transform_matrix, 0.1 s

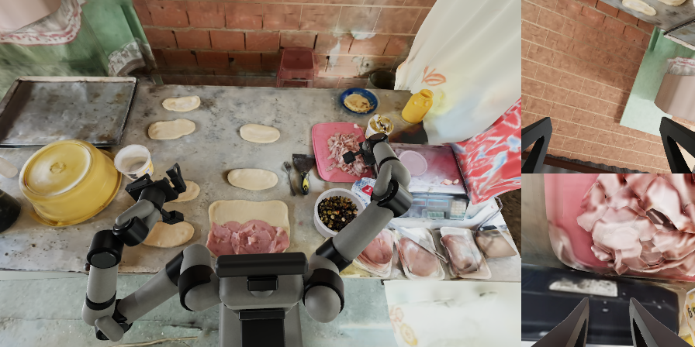R 511 -492 88, 6 -30 -95, 99 13 2, 33. L 275 255 445, 94 -1 -34, -11 94 -33, 89. Camera -133 16 1102, 51 -3 -86, -5 -100 1
right matrix: -0.115 0.992 0.060 0.511 0.944 0.127 -0.304 -0.492 -0.309 0.021 -0.951 0.088; gripper: 0.033
left matrix: -0.324 -0.109 0.940 0.275 -0.345 0.939 -0.010 0.255 -0.881 -0.327 -0.342 0.445; gripper: 0.089

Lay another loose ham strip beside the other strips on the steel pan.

right matrix: -0.110 0.991 0.074 0.515 0.941 0.128 -0.313 -0.491 -0.319 0.035 -0.947 0.081; gripper: 0.032
